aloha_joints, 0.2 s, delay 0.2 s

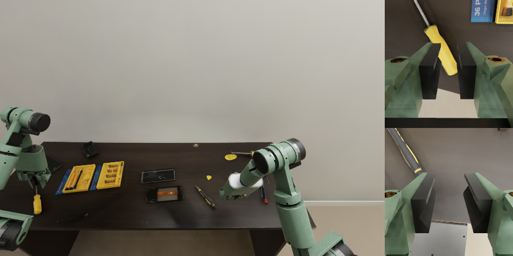R joints 127 -106 -95 -108 -8 123 17, 494 -148 113, 33 4 -94, 9 -100 -1, 25. L joints 52 75 -94 -88 -9 130 -15, 547 615 111, -4 23 -97, 14 -96 -23, 14. Torso joints 597. Base. Camera 100 2 737, 80 0 -61, 0 -100 1
[0.900, 1.311, -1.639, -1.539, -0.150, 2.268, -0.266, 0.19, 2.211, -1.848, -1.658, -1.887, -0.138, 2.147, 0.290, 0.33, 0.597, 0.000, 0.000, 0.000]

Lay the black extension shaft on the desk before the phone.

[0.900, 1.311, -1.639, -1.539, -0.150, 2.268, -0.266, 0.18, 2.211, -1.848, -1.657, -1.887, -0.138, 2.148, 0.290, 0.32, 0.597, 0.018, -0.008, 0.000]
